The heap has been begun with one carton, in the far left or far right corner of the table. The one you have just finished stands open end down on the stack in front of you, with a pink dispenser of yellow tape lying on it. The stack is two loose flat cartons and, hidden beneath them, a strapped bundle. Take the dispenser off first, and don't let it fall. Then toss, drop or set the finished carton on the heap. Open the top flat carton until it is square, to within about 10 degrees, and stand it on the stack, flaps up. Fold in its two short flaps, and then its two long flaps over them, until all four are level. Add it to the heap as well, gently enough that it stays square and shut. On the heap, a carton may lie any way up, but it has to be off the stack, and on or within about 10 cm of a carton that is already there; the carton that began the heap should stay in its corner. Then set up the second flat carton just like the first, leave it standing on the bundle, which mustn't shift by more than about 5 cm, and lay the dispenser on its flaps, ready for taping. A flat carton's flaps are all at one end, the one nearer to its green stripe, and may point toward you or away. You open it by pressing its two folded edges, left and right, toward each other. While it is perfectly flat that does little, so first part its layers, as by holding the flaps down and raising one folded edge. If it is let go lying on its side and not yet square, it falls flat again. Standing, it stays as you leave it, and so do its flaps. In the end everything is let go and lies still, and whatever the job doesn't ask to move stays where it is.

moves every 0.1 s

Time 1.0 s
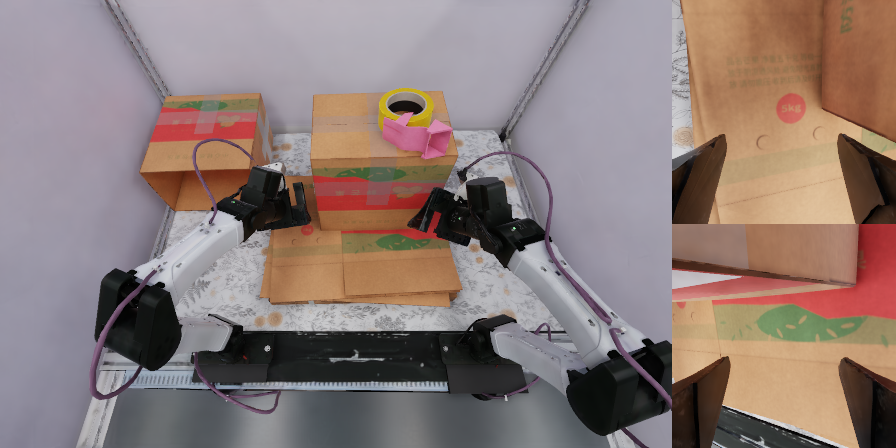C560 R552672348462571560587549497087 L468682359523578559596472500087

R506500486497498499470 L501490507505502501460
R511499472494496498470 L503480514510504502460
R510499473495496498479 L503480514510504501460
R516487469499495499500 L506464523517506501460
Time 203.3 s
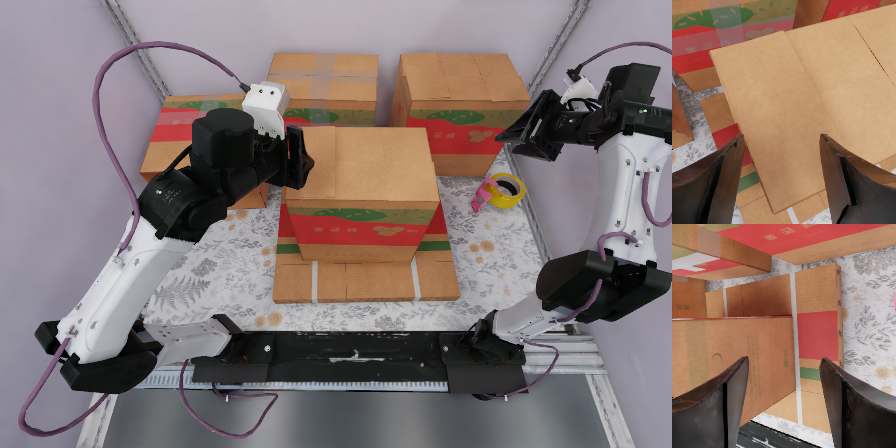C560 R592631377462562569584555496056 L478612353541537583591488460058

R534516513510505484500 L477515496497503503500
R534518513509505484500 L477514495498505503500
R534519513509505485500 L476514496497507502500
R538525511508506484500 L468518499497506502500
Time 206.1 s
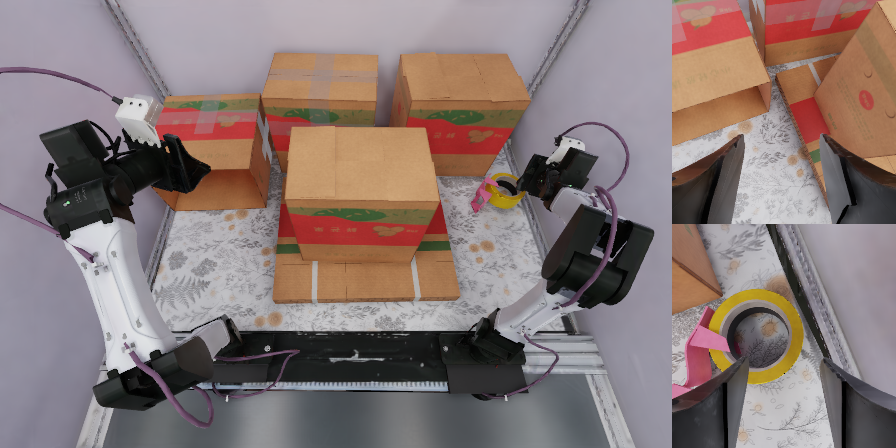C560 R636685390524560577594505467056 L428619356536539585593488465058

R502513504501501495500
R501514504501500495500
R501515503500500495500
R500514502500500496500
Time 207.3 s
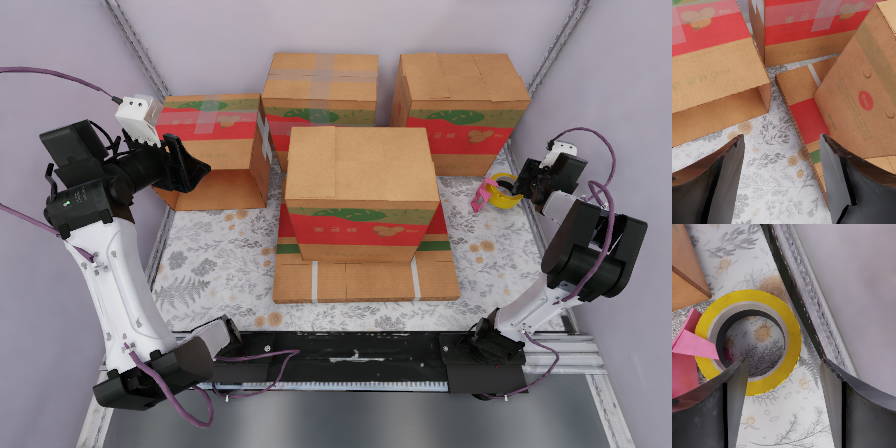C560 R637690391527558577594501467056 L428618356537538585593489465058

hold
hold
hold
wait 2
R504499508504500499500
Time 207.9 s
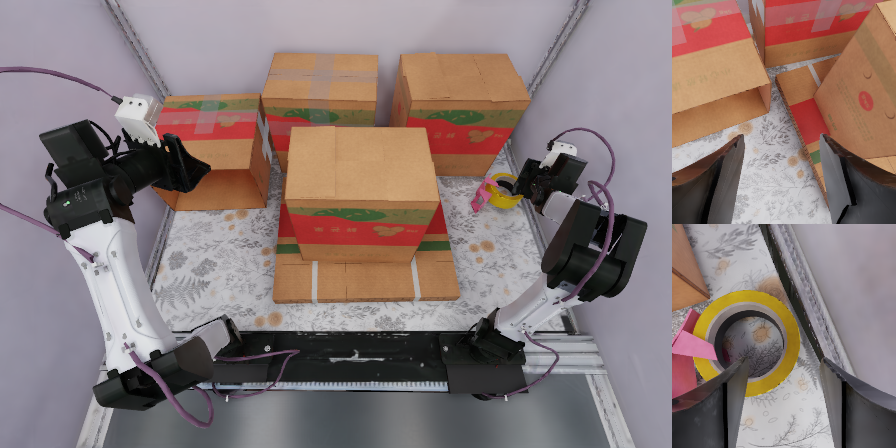C560 R637690391527557577594500467056 L428618356537538585593489465058

R508498517509500497500
R511505523511500496500
R512511524511500497500
R509516519508500498500
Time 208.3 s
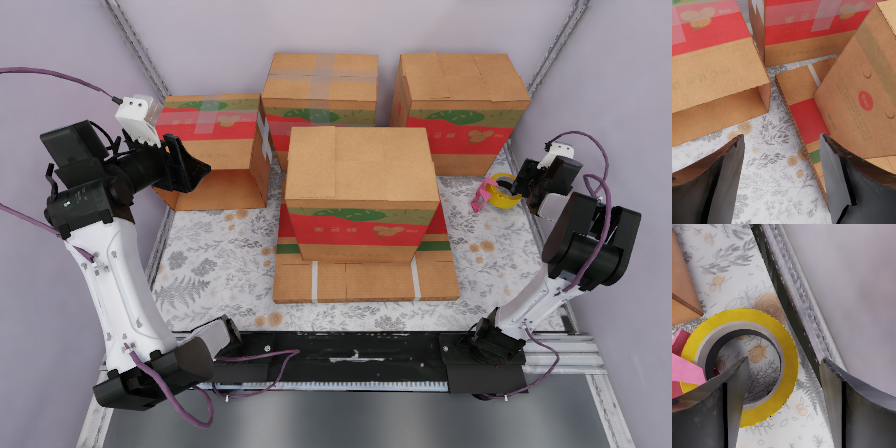C560 R639693396529552580594499467056 L428619356537538585593488465058

R507516514506500499500
R505512510505500499500
R503509507504500500500
R502508504
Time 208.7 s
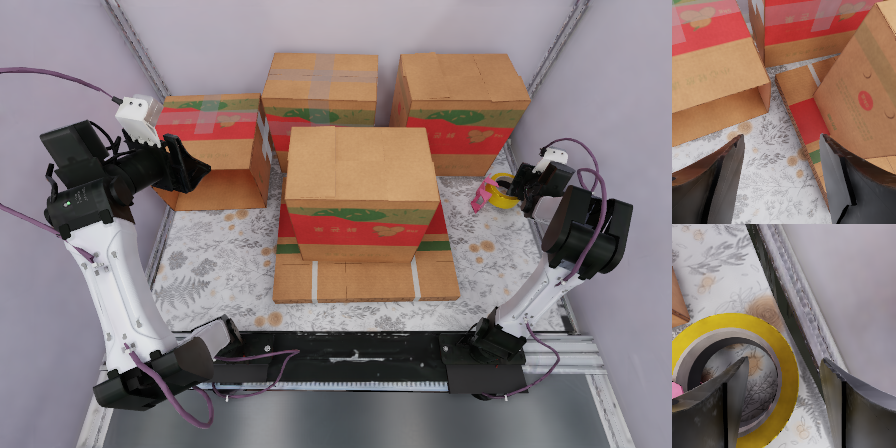C560 R641700398529550581594499466056 L428619356537538585593488465058

R501507503502500500500
R500507502
R500507502501500501500
R500507502
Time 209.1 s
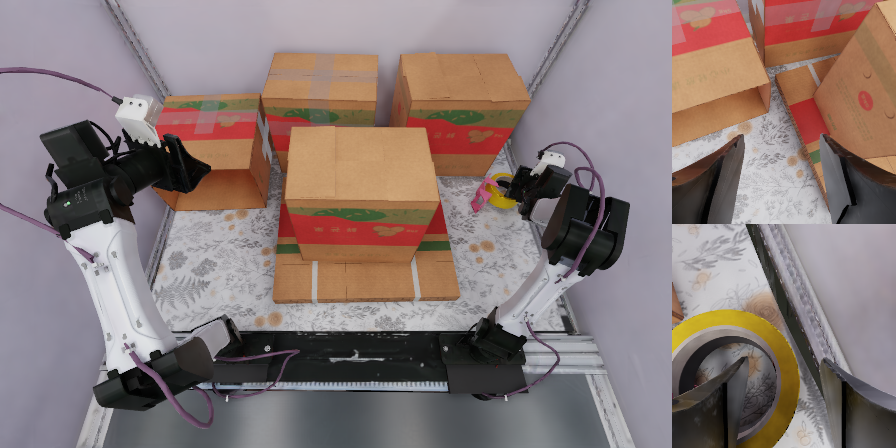C560 R641703399530550581594499466056 L428619356537538585593488465058

R500507502500500501500
R500506501
R499506500
R499506499
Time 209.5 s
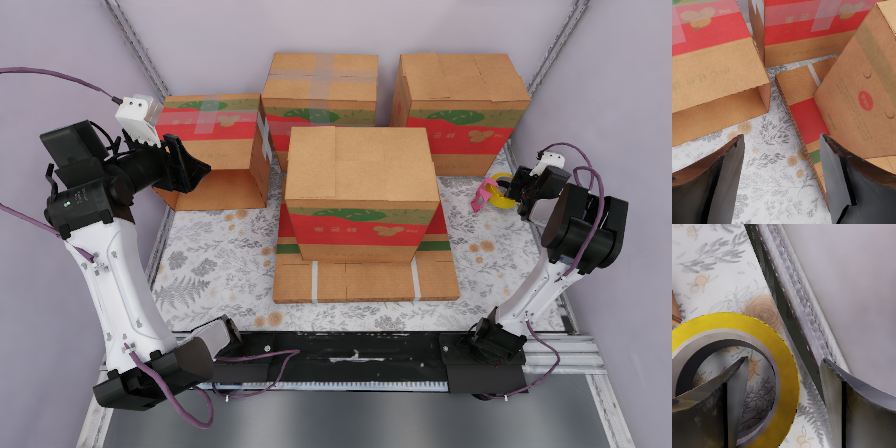C560 R641704399530549582594499466056 L428619356537538585593488465058

R498505499
R498506499
R498506499
R498505499
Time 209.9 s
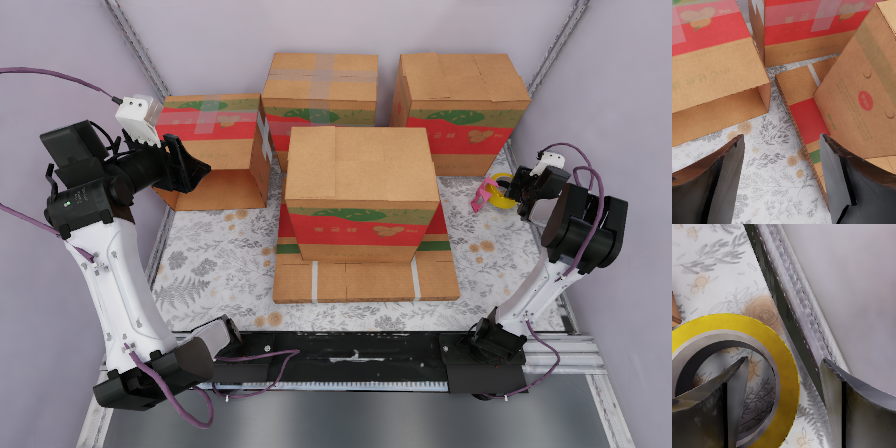C560 R642704399530548582594499466056 L428619356537538585593488465058

R498505498
R498505498
R498505498
R498505498
R498505498
R498505498
R498505498
R499505498498499501460
R499504498498499501460
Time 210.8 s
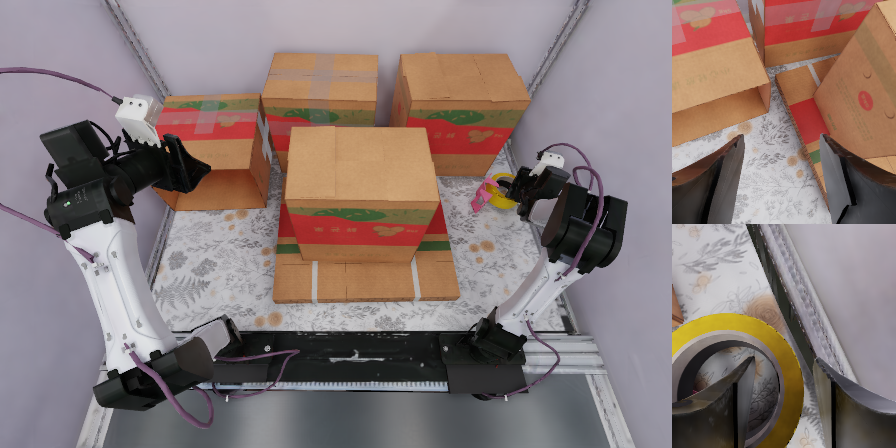C560 R641704400529549582594500466046 L428619356537538585593488465058

R500503498498500501460
R501500499499499500473
R501500499499499499473
R501500499499499499473
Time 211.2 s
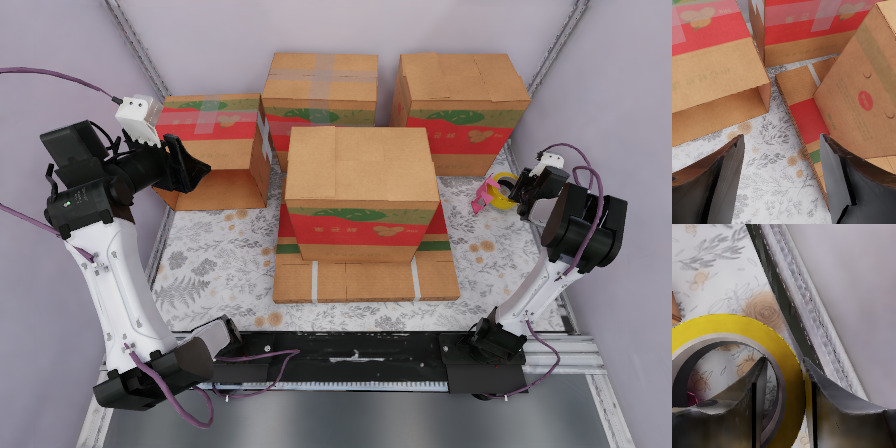C560 R641705399529550582594501466027 L428619356537538585593488465058

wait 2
R500502498499499500490
R500504496498500500490
R498500493495500501490
R496496490493500502490
R495484487491500503490
R493473485491500503490
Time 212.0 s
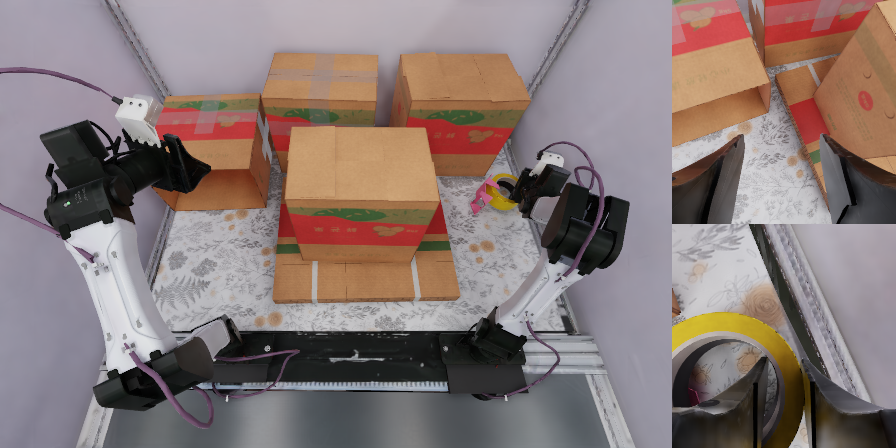C560 R640705397528556578594501466025 L428619356537538585593488465058

R496451493496500501490
R500430504503500497476
R504432512509500495477
R506436518513500494478
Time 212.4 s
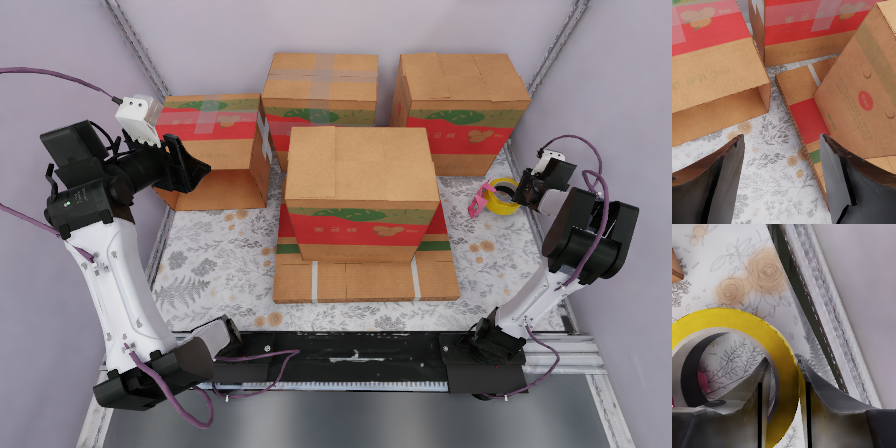C560 R638702391524567570594500467021 L428619356537538585593488465058

R508441522516501494479
R509443524517501494479
R510441526519501493480
R511439528520501493490
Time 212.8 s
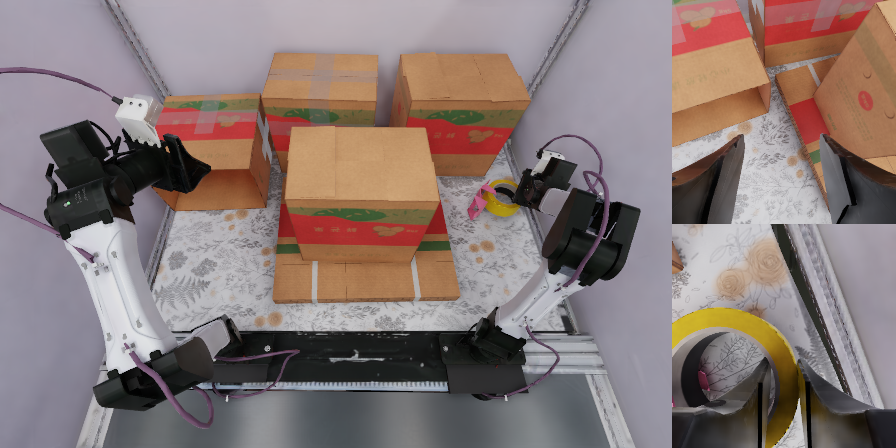C560 R637703390523569568594501467020 L428619356537538585593488465058

R510441527519501493490
R509449524517501494490
R507465518514501496490
R504484512509501498490
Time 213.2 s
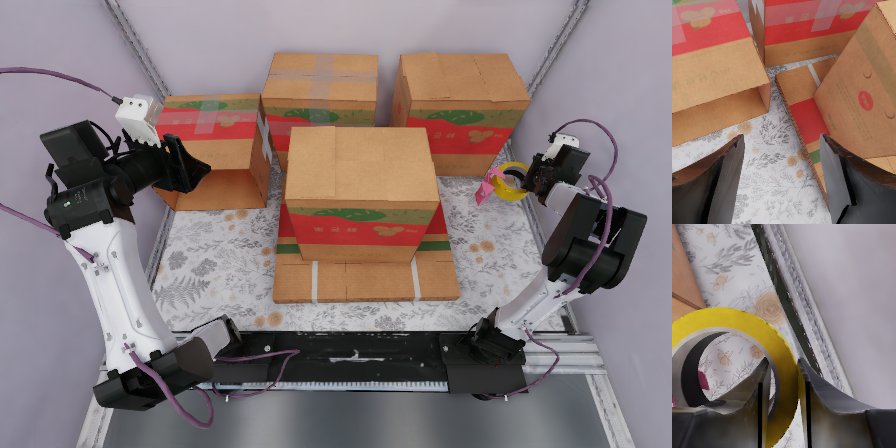C560 R640688396528557577594499467020 L428619356537538585593488465058

R501498506504501500490
R500503503
R499506501
R499507500
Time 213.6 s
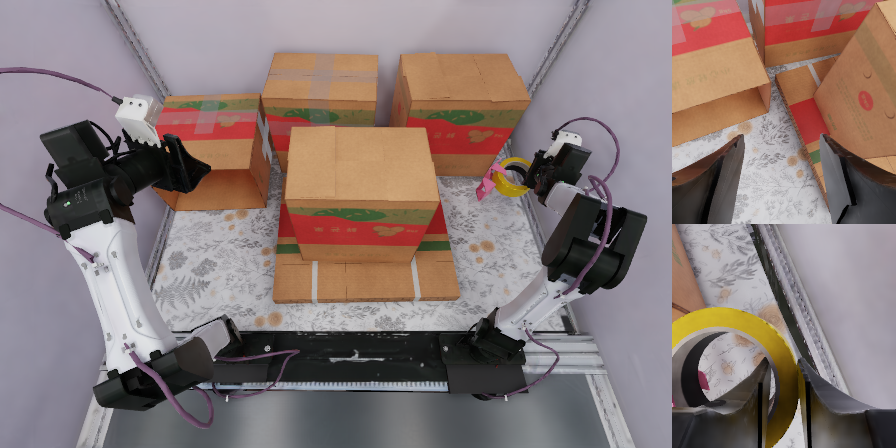C560 R640686398528554579594500466020 L428619356537538585593488465058

R499508499
R499509498
R499509497
R499509497
R499509497
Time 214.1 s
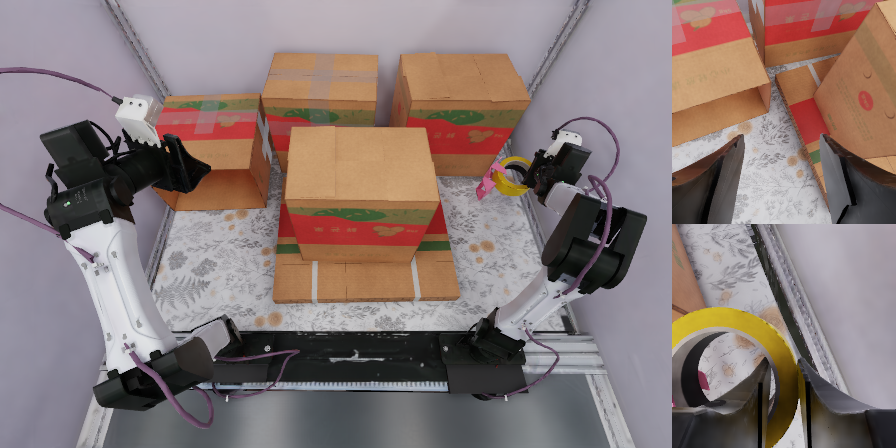C560 R640686398529554579594500466020 L428619356537538585593488465058

R499509497
R499507497
R499504498
hold
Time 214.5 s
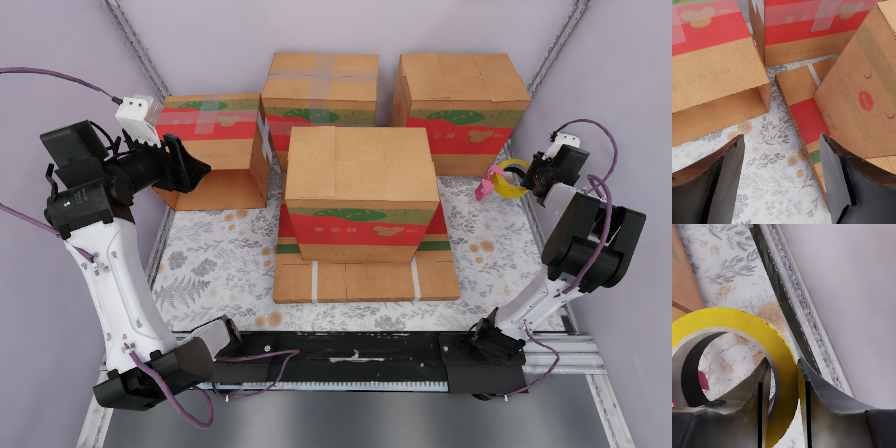C560 R640688397528555579594500466020 L428619356537538585593488465058

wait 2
R492495494498494501490
R483491489497488502490
R472478482496481503490
R465462476497476503490
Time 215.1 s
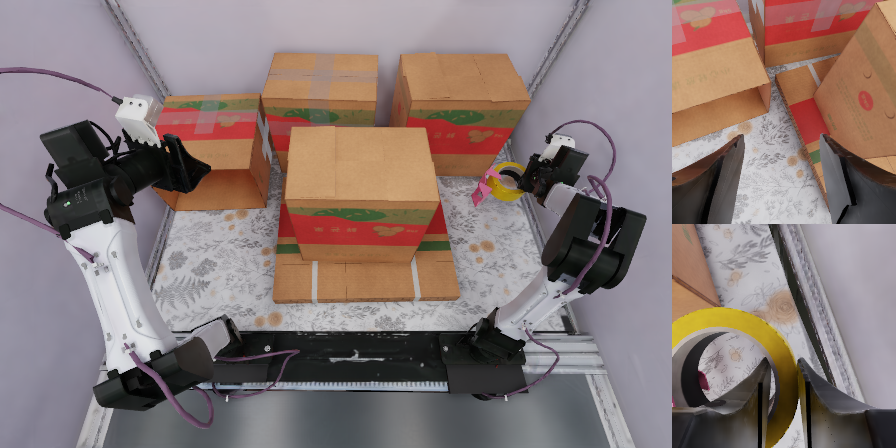C560 R637689396522558578596502472020 L428619356537538585593488465058

R461441471500473503490
R458429470502470503490
R460426468503469503490
R461425468503469503490
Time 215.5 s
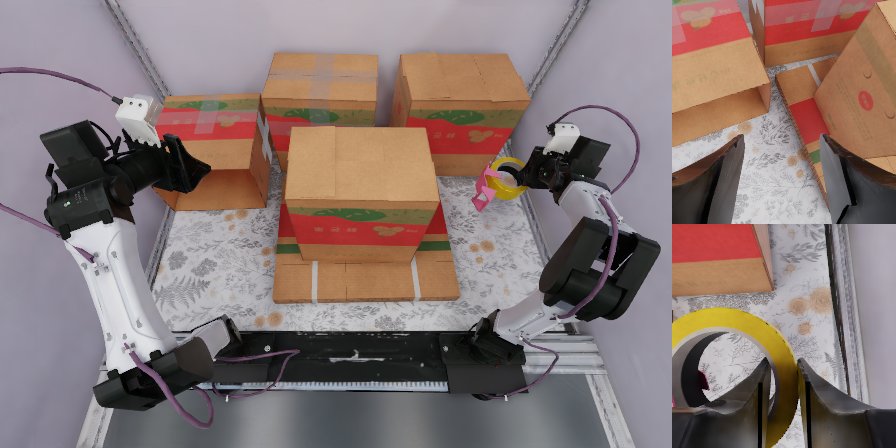C560 R625673390501558582600504496020 L428619356537538585593488465058

R460425468503470504490
R458426465502470504490
R456428465501471505490
R455429464500473505490
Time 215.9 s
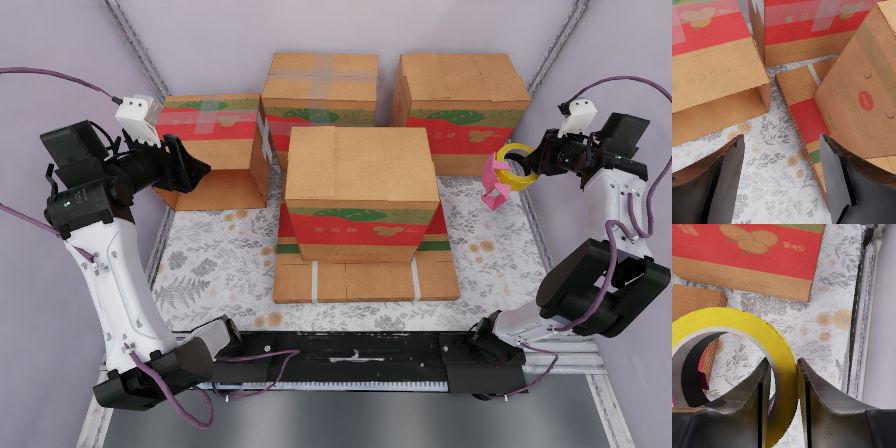C560 R616649384478553582597504523020 L428619356537538585593488465058

R453432464499475505490
R451433463498476506490
R449436463497476506490
R447440465496476507490
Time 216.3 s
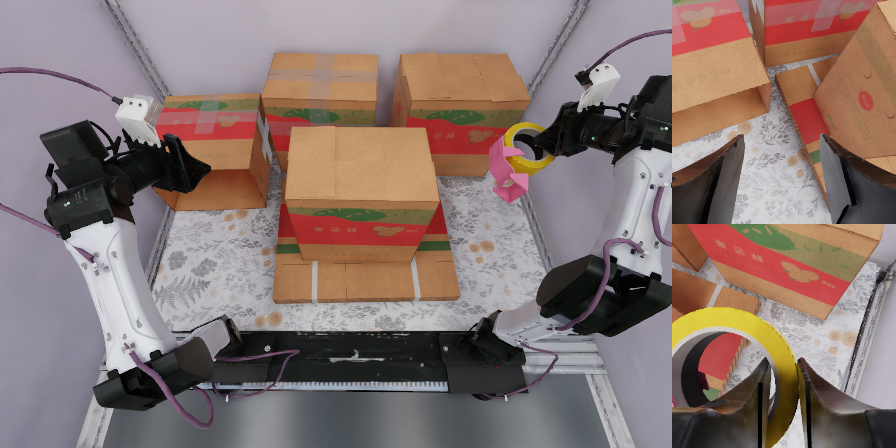C560 R607625379465550579591500540020 L428619356537538585593488465058

R449451469494478508490
R453460471492480509490
R457466478494486507490
R459467485496489505490
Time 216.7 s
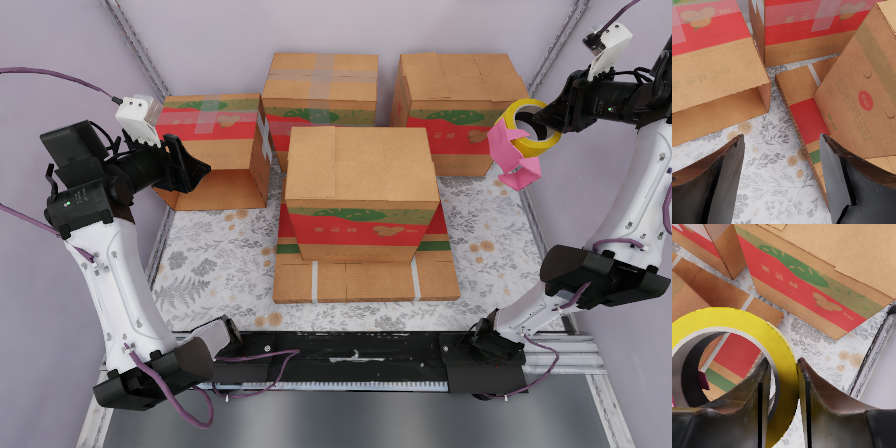C560 R596608377453548574584498554020 L428619356537538585593488465058

R454475490498493504490
R452480494499497504490
R455489496498502504490
R457490496499504503490
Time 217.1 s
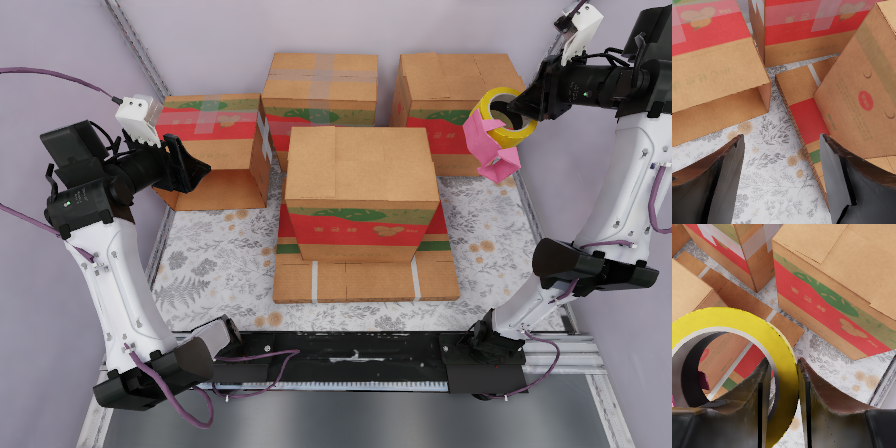C560 R581603378447547571580500560020 L428619356537538585593488465058

R459487494502505502490
R458487492502505502490
R472488492502505501490
R472489494502505501490
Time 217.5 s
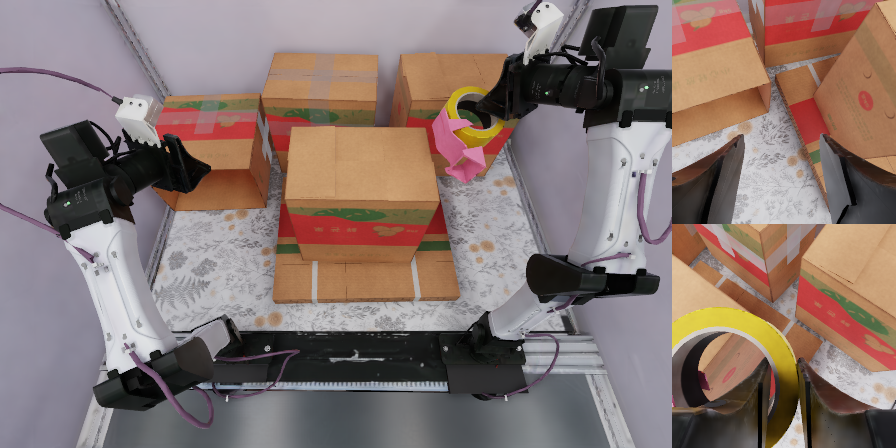C560 R567602378447547571580500560020 L428619356537538585593488465058

R472493494501504501490
R465496493500503501490
R469493491
R471490491502503501490
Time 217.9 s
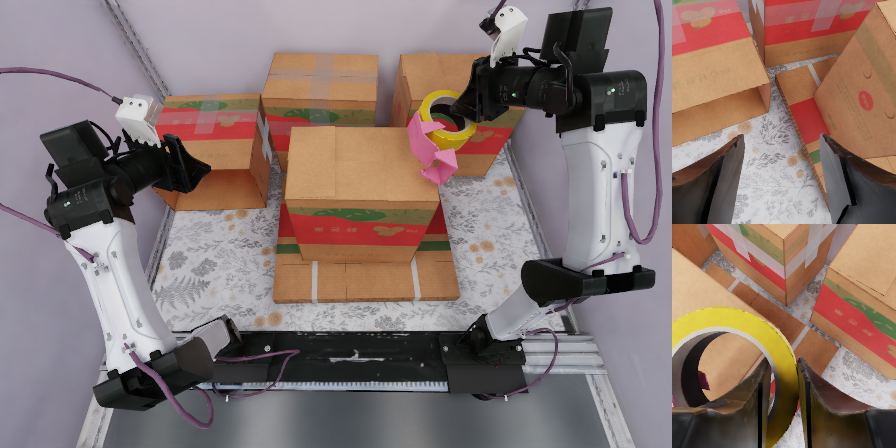C560 R555604377446549569580502561020 L428619356537538585593488465058

R471489492502503500490
R464490492502502500490
R471490493
R472490498502503501490
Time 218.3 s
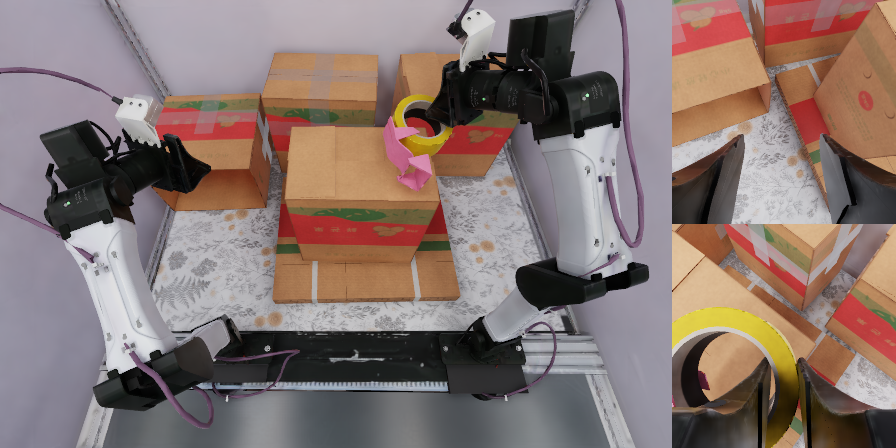C560 R542603374445549567578501563020 L428619356537538585593488465058

R472492502502504501490
R464492502502503501490
R469492500
R476499500500502499490
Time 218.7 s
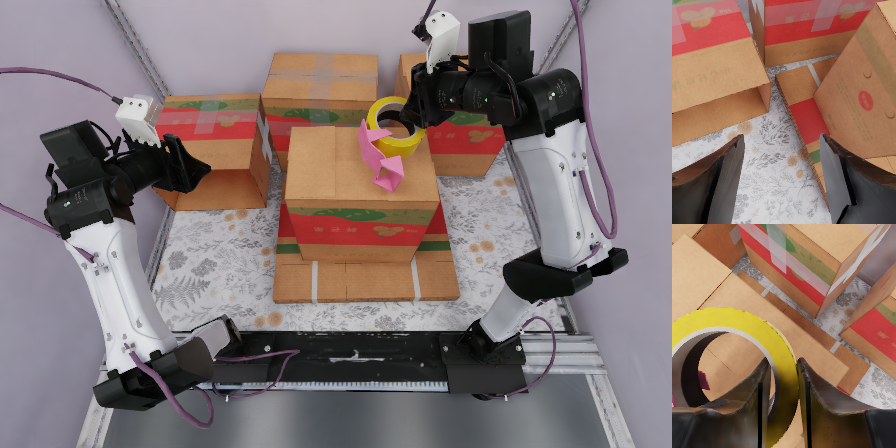C560 R531604374444550566577501564020 L428619356537538585593488465058

R483505500498503497490
R489507499497503496490
R494513497495502495490
R502516497494502494490
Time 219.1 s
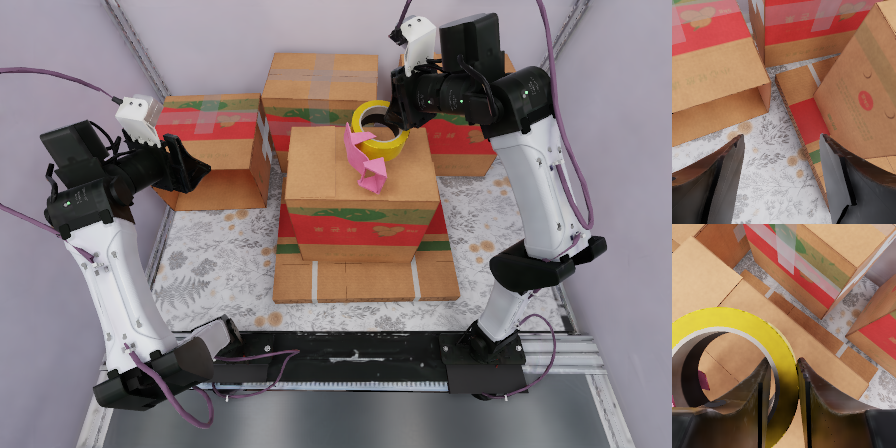C560 R524607375446554564577501564020 L428619356537538585593488465058

R507516497494502494490
R506511497495501495490
R505511497495501496490
R504509497496501496490
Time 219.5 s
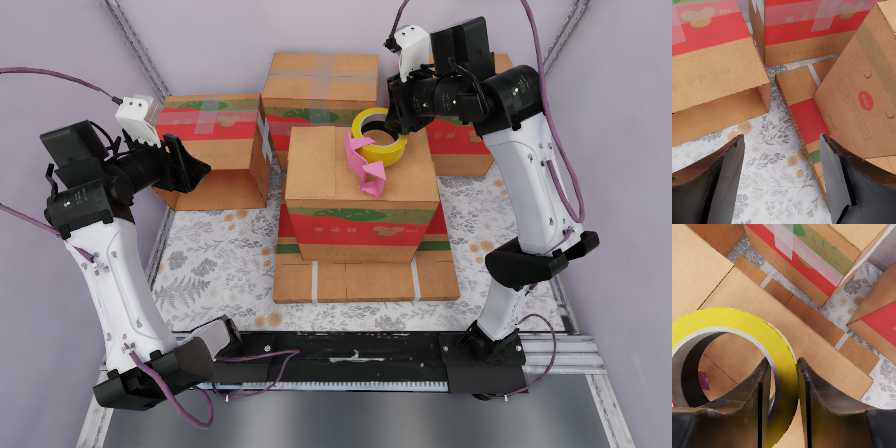C560 R525611375448559562577501563020 L428619356537538585593488465058

R505508495497501496490
R505508495497500496490
R504510496496500496490
R504513496495500496490
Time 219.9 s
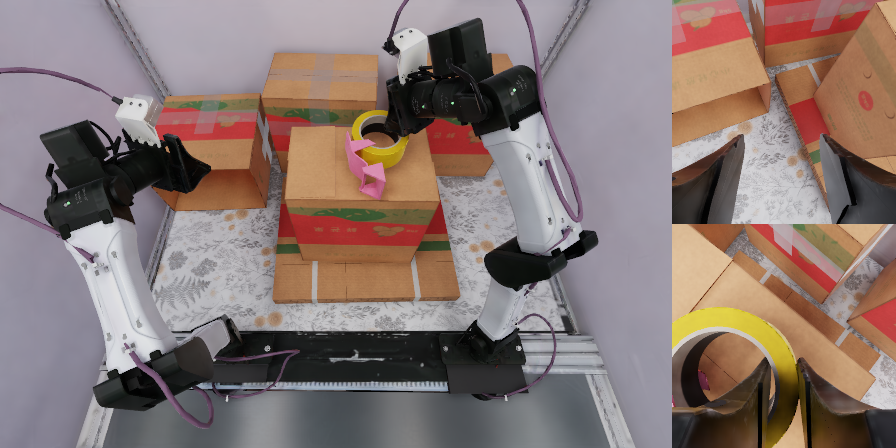C560 R525613375449561561577501563020 L428619356537538585593488465058

R504513497496500496490
R504510497497500496490
R504507497497500497490
R504503496
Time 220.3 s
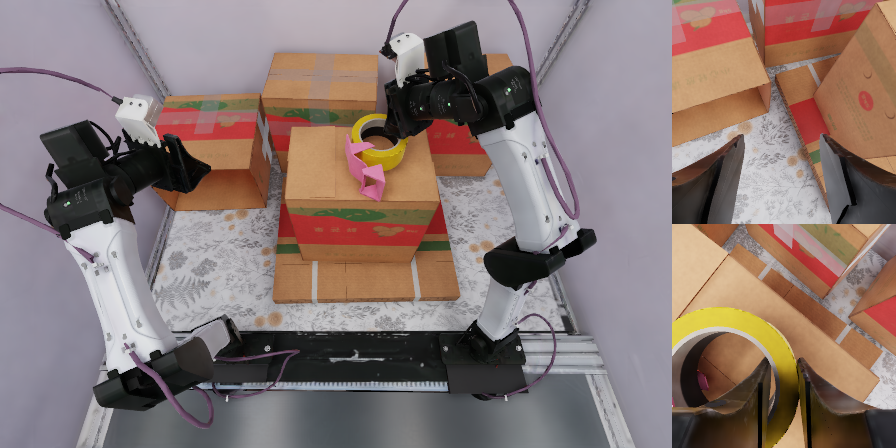C560 R525615375450563560577501563020 L428619356537538585593488465058

R504503496
R504503496
R504503496
R504503496
R504503497
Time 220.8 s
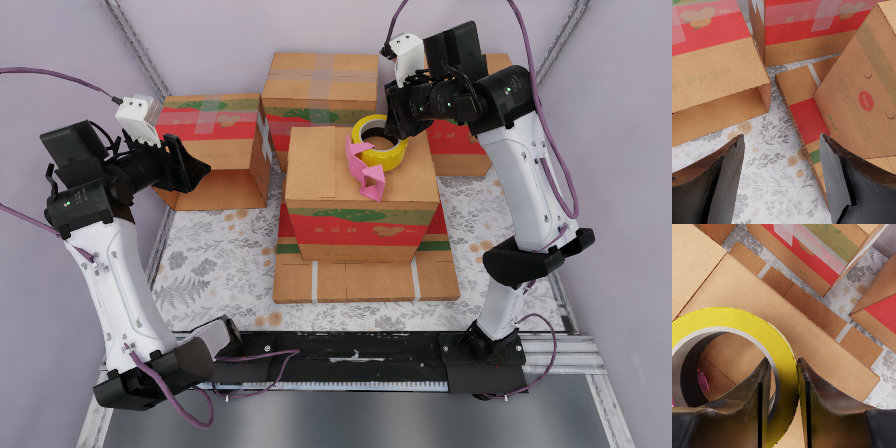C560 R525615375451563559578501563020 L428619356537538585593488465058

R503502497
R502501498
hold
hold
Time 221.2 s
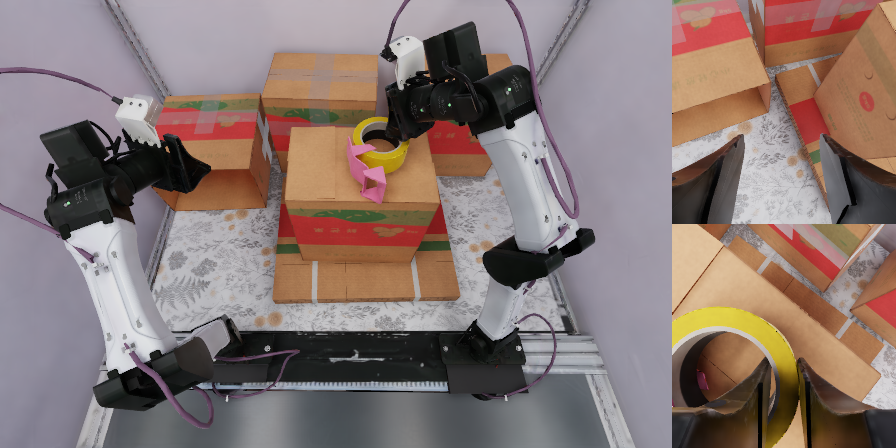C560 R526616374451565559578502563020 L428619356537538585593488465058

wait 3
R500499501501500500530
R500499501501500500530
R500499501501500500527
hold
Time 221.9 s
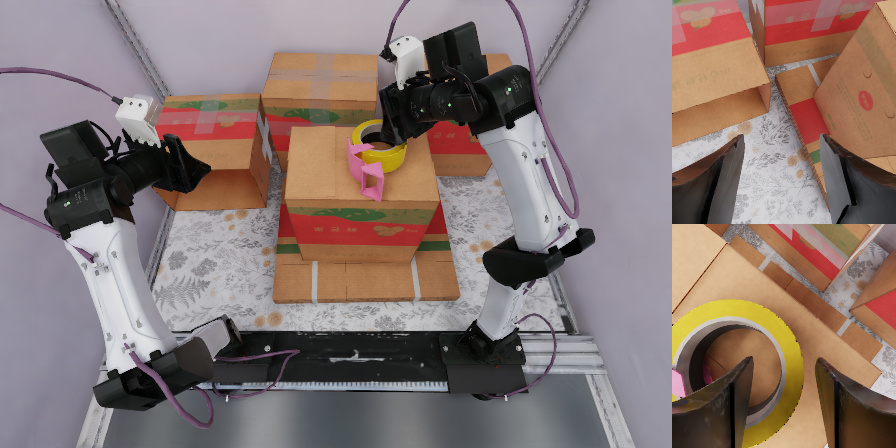C560 R526616374451565559577501563049 L428619356537538585593488465058

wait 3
R500498501
R499498501
R499490502504500503500
R498481503507500506500
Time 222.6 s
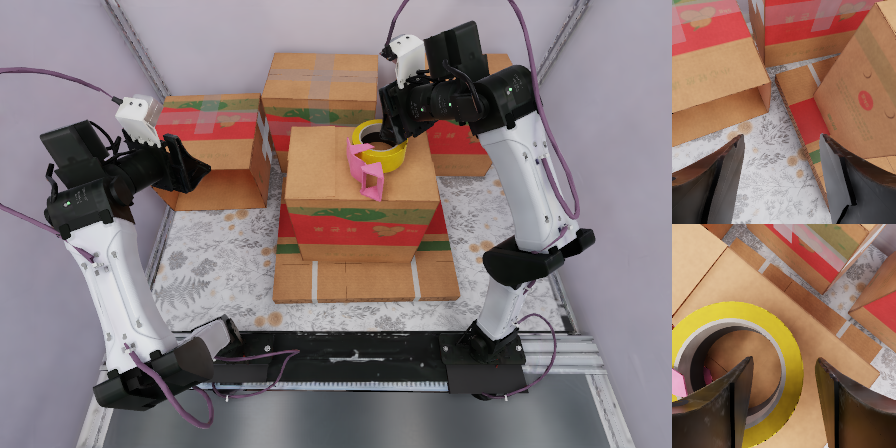C560 R525615374451563560577501563049 L428619356537538585593488465058

R497469503510500509500
R498458501513500512500
R502452499514501513500
R506448497515501514500
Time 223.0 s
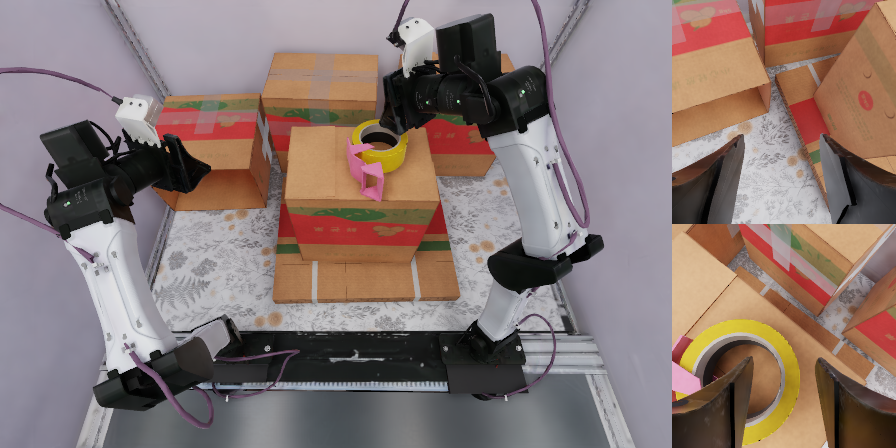C560 R525606375447552566577499563049 L428619356537538585593488465058

R521457493511504511500
R534470492506506507500
R535485493501507504500
R537496495497507502500
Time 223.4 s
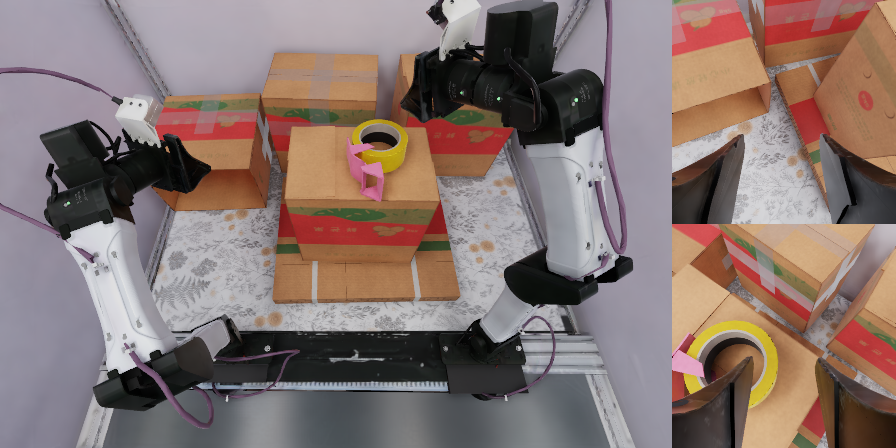C560 R534594373448540575581497558049 L428619356537538585593488465058

R533505495494506500500
R534510495492506499500
R525511494492504499500
R520508491494503500500
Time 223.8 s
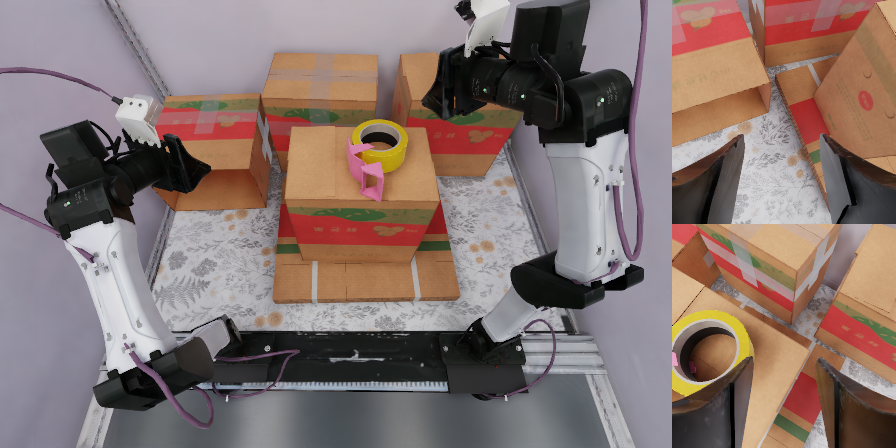C560 R543594373454543578585498552049 L428619356537538585593488465058

R518504490495502500500
R519502491496503500500
R518503493496503500500
R514503494496502500500
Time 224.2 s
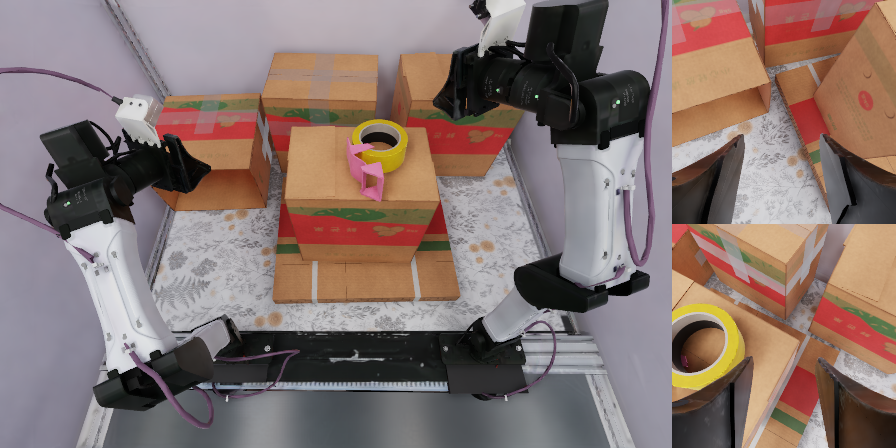C560 R548594372457543579587499549049 L428619356537538585593488465058

R513502493496501500500
R512501492497501501500
R512502494497501500500
R511507496496501500500
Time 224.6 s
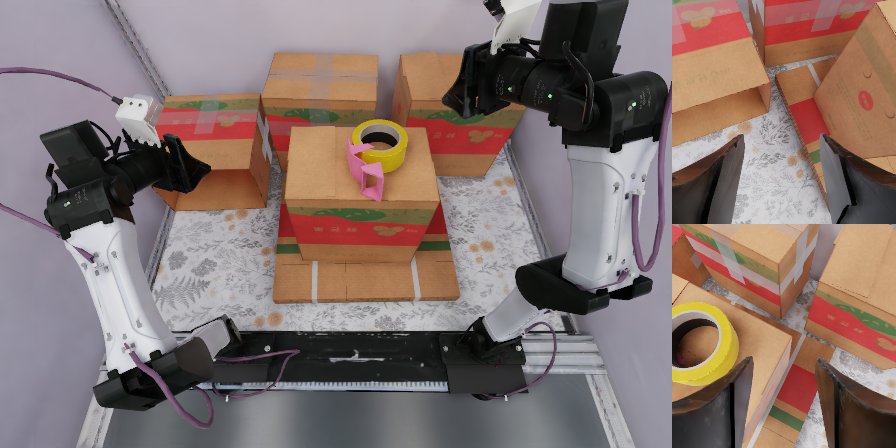C560 R551592371458542580588499547049 L428619356537538585593488465058

R508508496496500500500
R505507496496500500500
R502507496496499500500
R501507497496499500500
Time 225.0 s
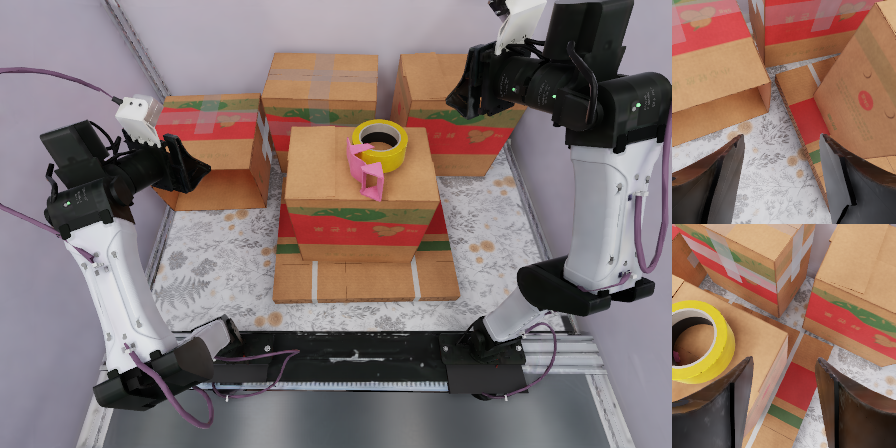C560 R553592371459543581589499546049 L428619356537538585593488465058

R501507497496499500500
R501507497496499500500
R501506498497499500500
R501504499
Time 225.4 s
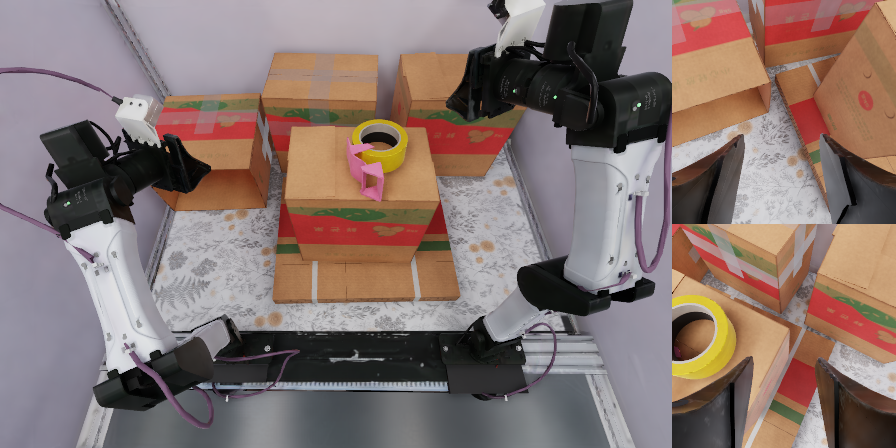C560 R553593370459544579589500546049 L428619356537538585593488465058

R500503500
hold
hold
hold
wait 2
